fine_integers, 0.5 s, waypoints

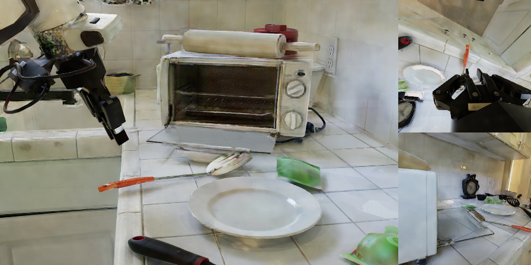R 382 78 106, 39 7 -92, -9 100 4, 28. Camera 172 -631 330, 45 85 -29, 88 -47 0
38168,7824,10636,-1149,27357,742,2838

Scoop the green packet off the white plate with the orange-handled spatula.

37128,6719,9648,-77,26561,-9,2800
